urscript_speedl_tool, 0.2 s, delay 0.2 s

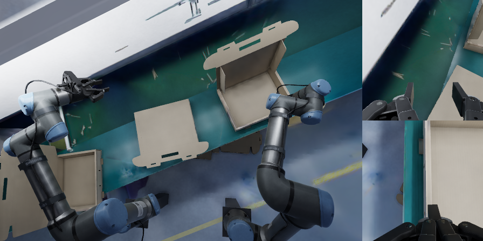R 323 1200 306, -40 91 -9, -37 -7 93, 0. L -507 811 366, 51 71 49, 69 0 -72, 51. Camera 1323, -17 96 22, 98 18 0

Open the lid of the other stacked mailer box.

speedl(in_tool([0.000, 0.000, 0.000, 0.00, 0.00, 0.00]), a=5) # right
rq_move(255) # right
speedl(in_tool([-0.252, -0.049, 0.404, -0.62, -0.43, 0.11]), a=5) # left
rq_move(110) # left
